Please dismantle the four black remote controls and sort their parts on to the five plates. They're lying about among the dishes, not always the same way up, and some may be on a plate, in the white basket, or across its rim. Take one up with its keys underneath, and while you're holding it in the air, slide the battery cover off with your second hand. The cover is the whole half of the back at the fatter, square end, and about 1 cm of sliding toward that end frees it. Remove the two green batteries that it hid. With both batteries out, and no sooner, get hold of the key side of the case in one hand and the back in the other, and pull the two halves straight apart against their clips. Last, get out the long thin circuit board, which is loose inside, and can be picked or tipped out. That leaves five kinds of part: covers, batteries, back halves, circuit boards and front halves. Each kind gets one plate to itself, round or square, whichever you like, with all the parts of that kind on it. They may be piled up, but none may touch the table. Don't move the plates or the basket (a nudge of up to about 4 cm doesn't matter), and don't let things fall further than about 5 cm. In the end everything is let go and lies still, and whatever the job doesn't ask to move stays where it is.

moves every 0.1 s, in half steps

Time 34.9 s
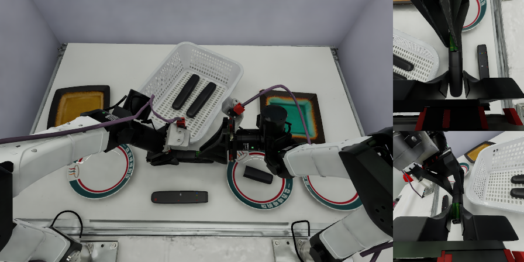C562 R507650313401513507512542590019 L492659312578562494489504401035

R587474564518518496490 L482512496496496512490
R573484555518518496490 L475518490490494515490
R562478544522510497490 L477516494493494515490
R554466538530504498490 L484512498497494510490
R565460546534504499490 L490508503499496507490
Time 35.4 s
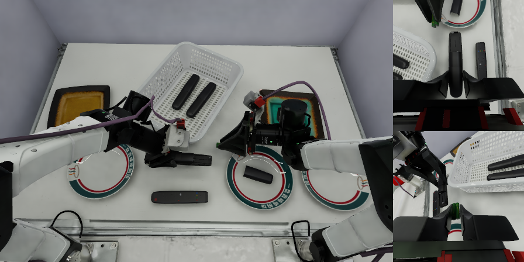C562 R522655322404521521528543586019 L490661310575565492491499400035

R554452545536504500490 L495504506
R552450546538502500490 L498502503
R552452546538500500490
R565452556540504498490 L503498502
R553452552538502500490 L503498502
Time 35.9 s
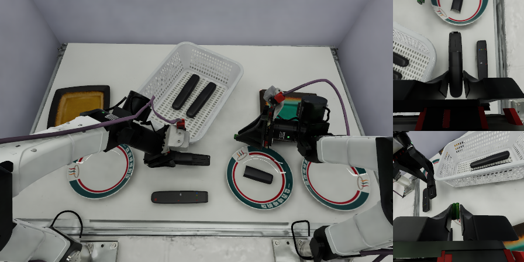C562 R535656329408523531538536585019 L489662310574567493492499400035

R551458548537500498490 L503498502
R553464549535500497490 L503498502
R565470556537502496490 L503498502
R556470549531502496490
R552474546531502496490 L503498502
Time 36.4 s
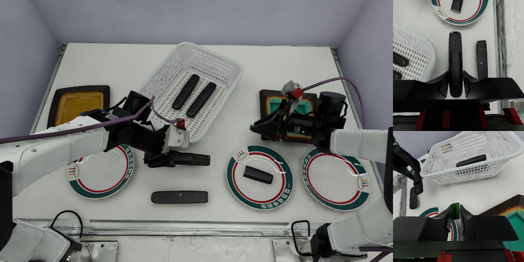C562 R547657336412525540546528584019 L489662310574567493492499400035

R554474548532502495490
R567478558533504493490
R556474552532502495490
R556474552532502495490
R556474552532500495490
